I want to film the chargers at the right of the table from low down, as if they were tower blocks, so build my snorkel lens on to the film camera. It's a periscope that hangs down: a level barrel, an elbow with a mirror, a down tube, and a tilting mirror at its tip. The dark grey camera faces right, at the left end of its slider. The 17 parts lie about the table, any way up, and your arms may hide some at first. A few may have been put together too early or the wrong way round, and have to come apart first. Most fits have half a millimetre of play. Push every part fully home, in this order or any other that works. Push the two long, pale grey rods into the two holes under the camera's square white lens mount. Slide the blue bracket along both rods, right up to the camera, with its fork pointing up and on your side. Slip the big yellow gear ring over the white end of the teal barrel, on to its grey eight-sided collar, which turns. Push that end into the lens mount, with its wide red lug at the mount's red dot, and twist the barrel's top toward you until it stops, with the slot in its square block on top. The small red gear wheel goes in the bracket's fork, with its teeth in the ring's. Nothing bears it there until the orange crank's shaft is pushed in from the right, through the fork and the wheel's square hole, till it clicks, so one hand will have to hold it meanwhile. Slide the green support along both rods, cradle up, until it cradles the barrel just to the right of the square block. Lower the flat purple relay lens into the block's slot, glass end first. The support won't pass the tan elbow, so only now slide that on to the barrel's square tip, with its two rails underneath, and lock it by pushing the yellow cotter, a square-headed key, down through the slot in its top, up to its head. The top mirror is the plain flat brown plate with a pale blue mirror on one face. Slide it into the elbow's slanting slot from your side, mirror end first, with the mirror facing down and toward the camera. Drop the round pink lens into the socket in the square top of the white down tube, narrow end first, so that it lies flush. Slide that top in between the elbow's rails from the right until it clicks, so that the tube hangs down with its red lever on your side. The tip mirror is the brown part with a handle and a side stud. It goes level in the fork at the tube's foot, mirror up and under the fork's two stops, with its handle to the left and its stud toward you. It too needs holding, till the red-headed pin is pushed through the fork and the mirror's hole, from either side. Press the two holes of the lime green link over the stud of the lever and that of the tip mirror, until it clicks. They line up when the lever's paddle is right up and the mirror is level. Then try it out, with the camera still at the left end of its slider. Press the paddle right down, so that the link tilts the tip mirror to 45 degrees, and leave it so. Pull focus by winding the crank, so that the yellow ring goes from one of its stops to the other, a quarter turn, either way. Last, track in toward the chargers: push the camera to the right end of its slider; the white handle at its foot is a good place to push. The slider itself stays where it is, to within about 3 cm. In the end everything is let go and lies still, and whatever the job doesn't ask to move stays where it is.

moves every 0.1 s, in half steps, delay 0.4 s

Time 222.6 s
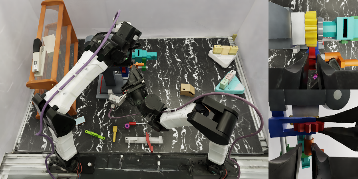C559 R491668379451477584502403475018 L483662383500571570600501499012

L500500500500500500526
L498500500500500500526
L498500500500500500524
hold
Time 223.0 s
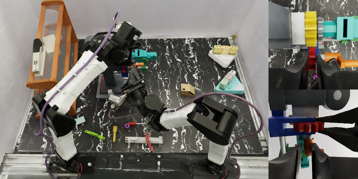C559 R491668379451477584501403474018 L483662383500571570600501499012

L501488492
L502476484
L501458472
L497450460
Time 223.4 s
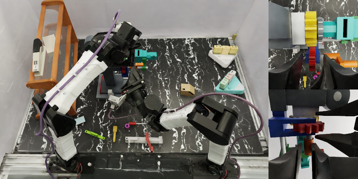C559 R491669378451478584501403475018 L483662383500571570600501499037

L494450448496498504500
L490454445493498507500
L463454478500492504500
L437454513510486503500
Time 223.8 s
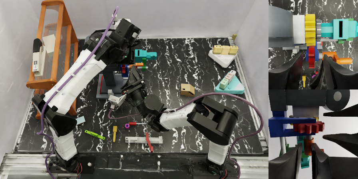C559 R491669378451478584501403475018 L484657382502570572600498498037

L418450539518484500500
L410434555526482495500
L414414558535486490500
L422402557539488488500
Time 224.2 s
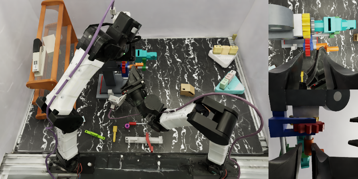C559 R491669378450478584501403475018 L485646378505567574600495497037

L450426538531494492500
L474452521520498496500
L495472507512502499500
L498484498506502499500
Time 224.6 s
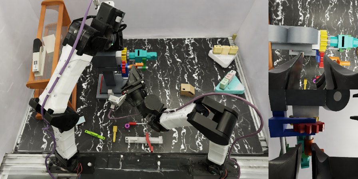C559 R491669378451478584501403475018 L473639387499560580599492507037

L498486496
L498486496
L498488496
L497488494
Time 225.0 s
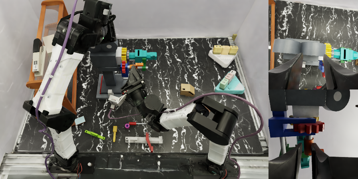C559 R491669378450478584501403475018 L468633391498553585599489509037

L497490494
L498492496
L498496498
hold
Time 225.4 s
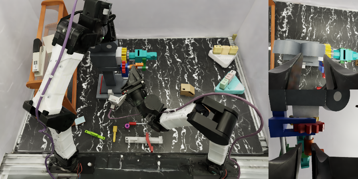C559 R491669378450478584501403475018 L468633392498552586599489508037

hold
hold
hold
hold
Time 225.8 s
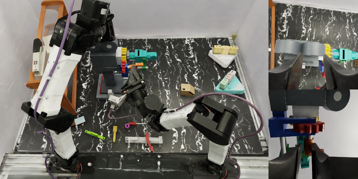C559 R491669378450478584501403475018 L468631391499550586599488508037

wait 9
L502504500
L502504500
L502504502
R506500503 L500504502
R515500504500504500490 L500504502
R513500505 L500504500
R510500503 L502504500
R508500501484504500490 L502504500
R506498501468504502490 L500504500
R506498501454504501490
R509500505444506502490
R509500505440508503490
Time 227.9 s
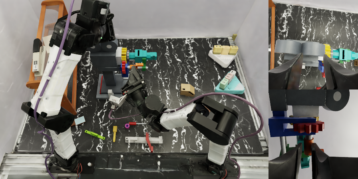C559 R491669378450477583501403474018 L468631391499550586599488508037

R511502507438508503490
R515506504438510501490
R516506502438510501490
R516506500438508501490
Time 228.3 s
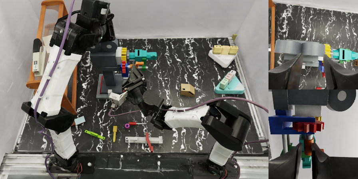C559 R491668379449492585500400491018 L468631391499550586599489508037

R514506498438506501490
R514506498438504503490
R514506498438504503490
R514506498440504503490
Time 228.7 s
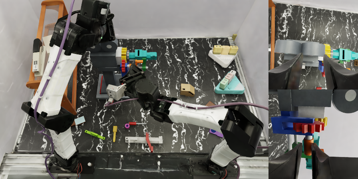C559 R490667379450515585500402517018 L468631391499550586599489508037

R512508497440506503490
R512506497442508503490
R512506497442508501490
R514506496458508501490
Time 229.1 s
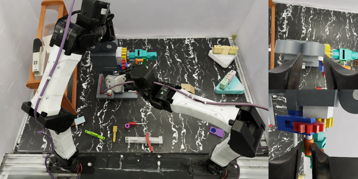C559 R491667379449538578500410544018 L468631391499551586599489508037

R514506496472508501490
R514506496486508500490
R512500501492508499490
R512498503496508498490
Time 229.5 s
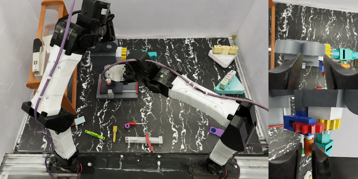C559 R490667380449557565501425566018 L468632391499551586599489508037

R512498503496508498490
R510498503498506498490
R510498503498506498490
R508498503
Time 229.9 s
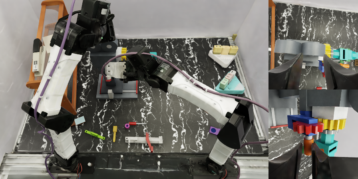C559 R491668379449561560501430572018 L468632391499551586599489508037

R506498503
R504500504
R502500504
hold
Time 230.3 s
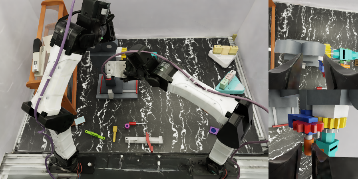C559 R491668379450562560502432573018 L468632391499551586599489508037

hold
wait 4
R496498500500498502490
R492498501
R488498501500496504490
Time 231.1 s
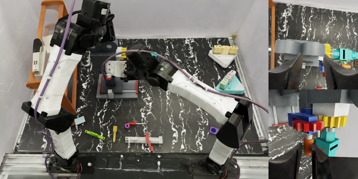C559 R492668379451563560503432573018 L468632391499551586599489508037

R486498502501496506490
R486498500501494506490
R484496502501494506490
R480496498509494505490
R473496497515494504490
R469496493521494504490
R473496493523494503490
R471494491519494504490
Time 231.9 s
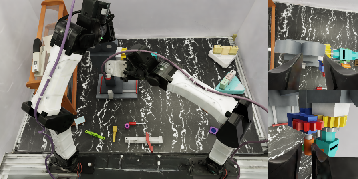C559 R492668379451563560503432573018 L468632391499551586599489508037

R500500500500500500490
R500500500500500500490
hold
R494500497
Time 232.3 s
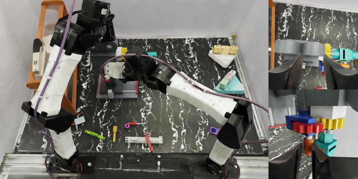C559 R491668380451559565504428569018 L468632391499551586599489508037

R493500495
R487498493504490504490
R481496490511486505490
R475496491511484507490
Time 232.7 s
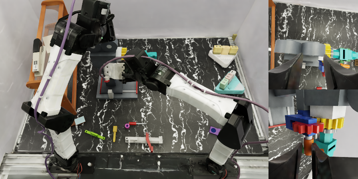C559 R491668379452559565504427568018 L468632391499551586599489508037

R471494489509486507490
R469494491507486507490
R465492490505486508490
R467494494505482509490
R470494497505476511490
R467494494502480516490
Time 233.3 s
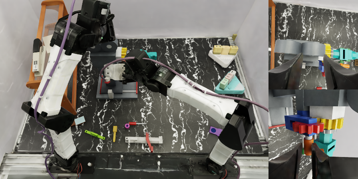C559 R490668380451557566503425567018 L468632391499551586599489508037

R467496490498486520490
R464496486504494516490
R464496484512500513490
R466494488507502507490
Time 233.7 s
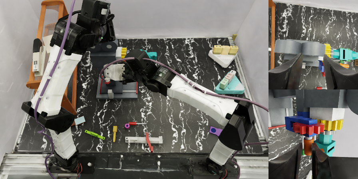C559 R490668379450557565502425566018 L468632391499551586599489508037

R469492489502502500490
R471490493496494498490
R473490497493486495490
R473492497502480502490
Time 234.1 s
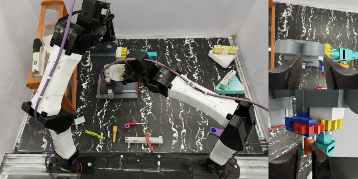C559 R490668379450555567503424565018 L468632391499551586599489508037

R474494499511474507490
R475496495510476513490
R481496494504478518490
R479496490498488514490
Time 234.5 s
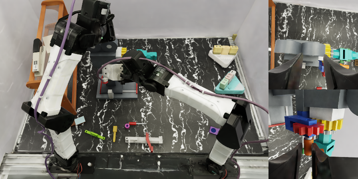C559 R489667379453558567501425566018 L468632391499551586599489508037

R474494485495496509490
R474494485497498506490
R477494489497498506490
R479494490499496506490
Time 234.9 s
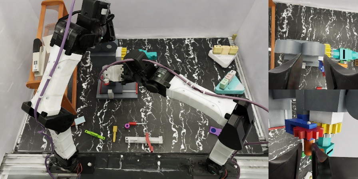C559 R489668380449556565500424565018 L468632391499551586599489508037

R481494490501496506490
R481494490501496506490
R481494490501496506490
R481494490501494506490
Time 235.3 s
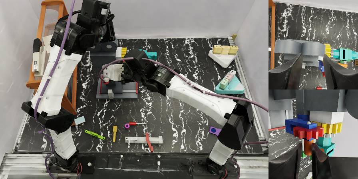C559 R488668380449556565502425566018 L468632391499551586599489508037

R481494492501494506490
R483494492501494506490
R483494492501494506490
R483494494501494506490
R483494494501494506490
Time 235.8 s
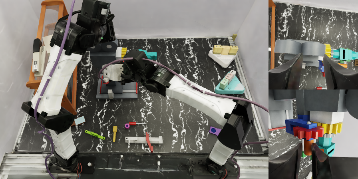C559 R488668379449556565502425566018 L468632391499551586599489508037

R483494494501494506490
R485494494501494506490
R485494494501494506490
R485496494500496504490
R485496492500496502490
R479496490500494504490
R475494489500492504490
R473492489501490506490
R466492488499488508490
R462490484499486510490
R462490484499486510490
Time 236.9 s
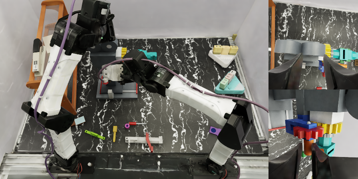C559 R488668379450556566502425566018 L468632391499551586599489508037

R462490486499486510490
R464490486499486510490
R464490486499486510490
R464490486499486510490
R464490486499486510490
R464490486499486510490
R464490486499486510490
R464490486499486510490
R464490486499486510490
R464490486499486510490
R473490489499490508526
R483490492501492506526
R492494497500496504524
R532506515499508492500
R531496505499508494500
R529488491499508494500
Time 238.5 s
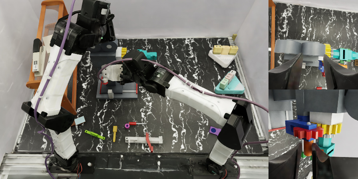C559 R486667378447554565502424565029 L468632391499551586599489508037

R529470469499508492500
R530450446499508492500
R562462459490516497500
R612488491479530496500
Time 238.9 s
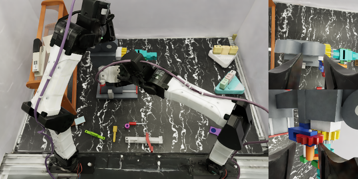C559 R484666377444553564502424565042 L468632391499551586599489508037

R644514524477540493500
R663538534471548491517
R633550521474538485517
R636562513468540485512
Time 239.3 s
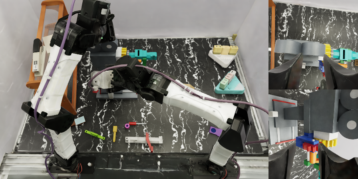C559 R477660367437550559503426567043 L468632391499551586599489508037

R620552513474534485500
R640556512470542487500
R654554511467546492500
R639546504473542489500
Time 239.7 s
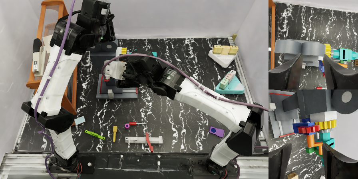C559 R488659371441552562517433572059 L468632391499551586599489508037

R619540501478534486500
R620544496475536489500
R638556494467544492500
R632554495470540487500
